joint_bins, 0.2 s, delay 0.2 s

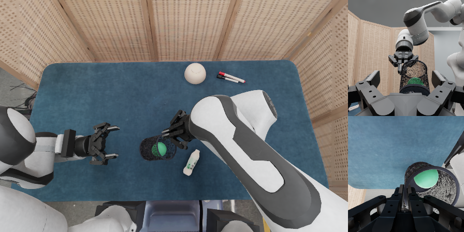R joints 21 -19 6 -151 64 129 20, 336 62 272, -10 71 -70, -99 -14 0, 5. L joints 21 25 23 -147 -60 55 130, 294 234 256, 16 -91 38, -99 -17 1, 85. Camera 181 18 880, 34 5 -94, 11 -99 -1

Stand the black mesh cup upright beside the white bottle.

125 136 146 128 95 142 162 0 130 122 132 130 132 131 123 255
